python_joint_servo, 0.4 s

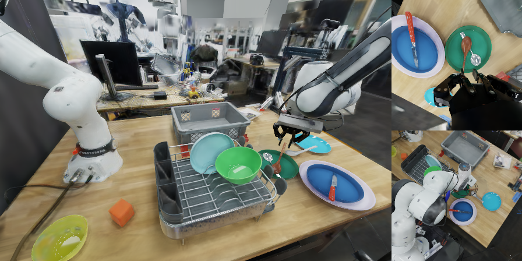R joints 5 34 -2 -118 -3 155 52, 598 20 102, 4 -5 -100, 72 69 -1, 33. Camera 170 565 528, 81 -24 -54, -27 -96 2
arm.servo_j([0.084, 0.590, -0.037, -2.056, -0.060, 2.700, 0.900])
arm.gripper.move(0.033)

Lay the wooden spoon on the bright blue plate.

arm.servo_j([0.112, 0.598, -0.059, -2.083, -0.049, 2.743, 0.975])
arm.gripper.move(0.034)
